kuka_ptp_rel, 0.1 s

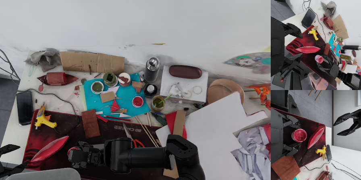R joints 120 -148 -67 -117 -49 25 -9, 184 115 34, 0 70 -71, 100 1 0, 61. L joints 75 21 38 -144 5 20 -48, 149 312 119, 43 -43 -79, -70 -71 0, 71. Camera 226 -178 1207, 26 4 -96, 15 -99 0

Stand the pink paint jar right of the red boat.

R: PTP_REL {A1 0.06, A2 0.13, A3 0.12, A4 0.17, A5 0.39, A6 -0.62, A7 0.26}
R: GRIP(84.3)
L: GRIP(71.5)
